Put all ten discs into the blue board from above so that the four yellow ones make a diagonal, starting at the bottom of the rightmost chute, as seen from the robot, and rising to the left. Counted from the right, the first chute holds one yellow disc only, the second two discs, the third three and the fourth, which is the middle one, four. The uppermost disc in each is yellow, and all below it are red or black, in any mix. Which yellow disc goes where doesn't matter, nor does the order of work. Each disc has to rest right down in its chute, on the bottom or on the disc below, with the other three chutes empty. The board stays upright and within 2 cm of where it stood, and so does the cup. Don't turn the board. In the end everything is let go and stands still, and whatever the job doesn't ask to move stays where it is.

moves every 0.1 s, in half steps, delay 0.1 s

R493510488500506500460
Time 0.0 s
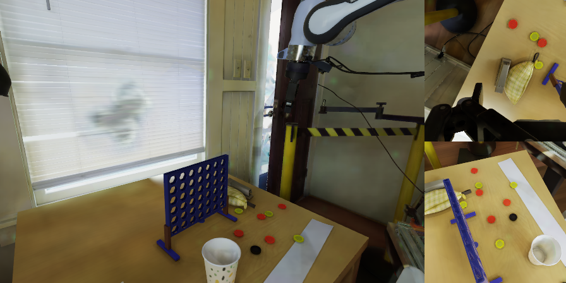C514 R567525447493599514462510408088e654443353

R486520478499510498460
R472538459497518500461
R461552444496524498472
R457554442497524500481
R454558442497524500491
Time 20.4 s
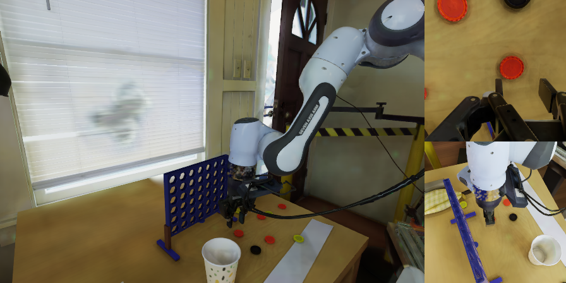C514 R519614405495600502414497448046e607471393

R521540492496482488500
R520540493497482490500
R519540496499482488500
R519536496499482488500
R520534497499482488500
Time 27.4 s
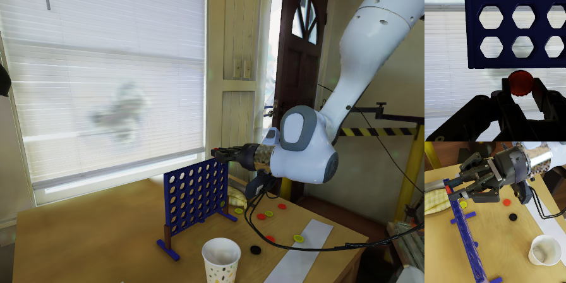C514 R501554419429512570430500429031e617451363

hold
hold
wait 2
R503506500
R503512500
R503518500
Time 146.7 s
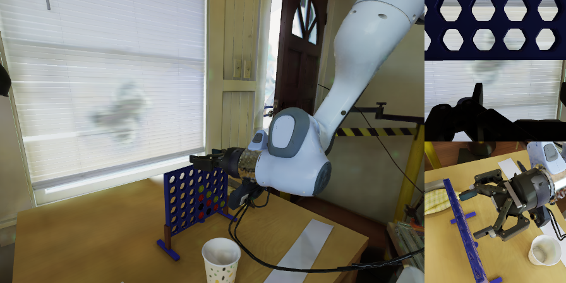C514 R489552403429513569431501428088e612453358

R591468438461500461500
R585472444464502465500
R571478457471502474500
R561474462470502473500
R558472464466502468500
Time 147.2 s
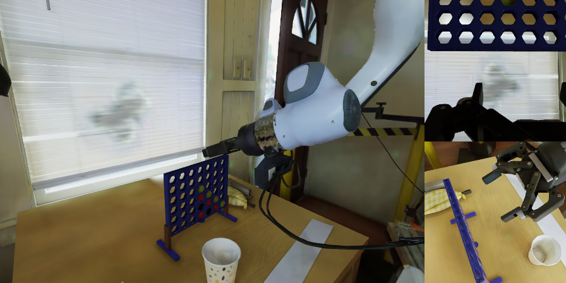C514 R500546393435542563431501428088e630445352

R550468470461502464500
R542462476459500465500
R535466484467498472500
R530478487472498479500
R526492488482498489500
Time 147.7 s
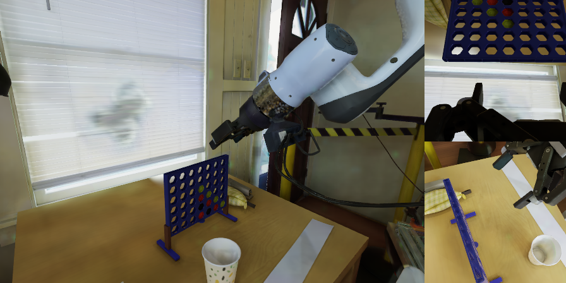C514 R505540390449568552430502429088e639443350

R520500487488500494500
R518504487492500499500
R518504487493500500500
R516502488493502500500
R514502489493502500500
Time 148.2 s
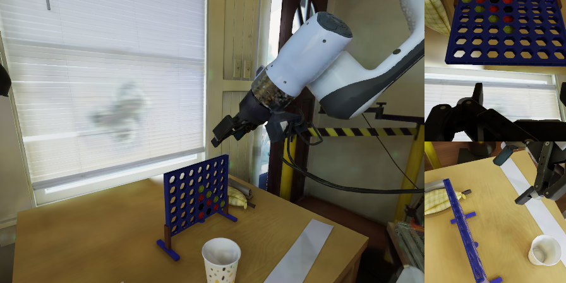C514 R506540389451572549431502428088e640443350

R513498490
R511496494
R508498497
hold
hold
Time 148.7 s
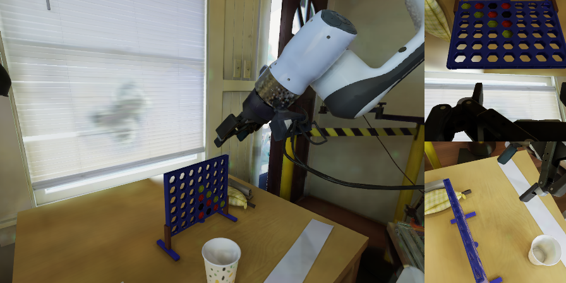C514 R508540388451573548430500428088e642443350

hold
R496502501
R496500501
R496500501
R496500501
R496500501
R496500501
R496500501
R496500501
R496500501
R496500501
R496500501
R496500501
R496502501
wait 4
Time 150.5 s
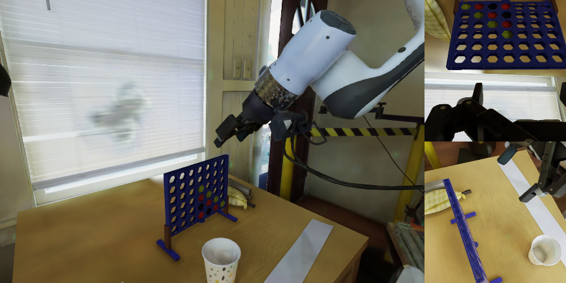C514 R508540388451573547430500428088e642443350

done
